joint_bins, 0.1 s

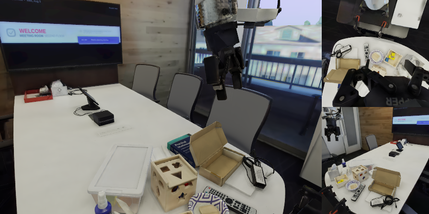R joints 8 -15 16 -128 0 96 9, 358 159 505, -24 -17 -95, -24 96 -11, 88. Camera 84 558 636, 77 -53 -35, -56 -83 2

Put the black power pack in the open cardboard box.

123 123 122 117 127 137 129 255
